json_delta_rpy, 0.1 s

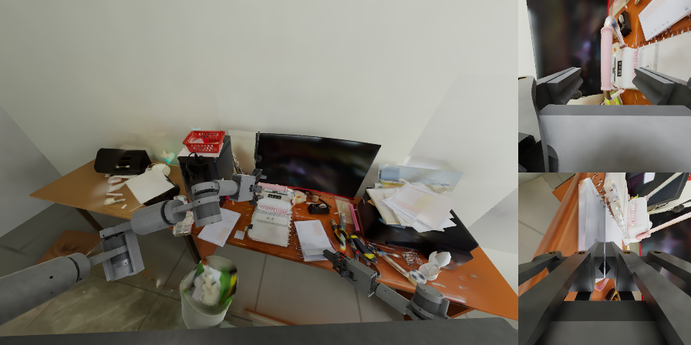R 504 -335 40, 79 48 -38, 43 3 90, 1. L 663 -36 326, 64 -49 -59, -60 16 -79, 73. Base. Camera 97 1 845, 79 -3 -61, -3 -100 1

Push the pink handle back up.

{"right": {"position": {"x": -0.1, "y": 0.7, "z": 0.6}, "grip": 0.16}, "left": {"grip": 1.00}}
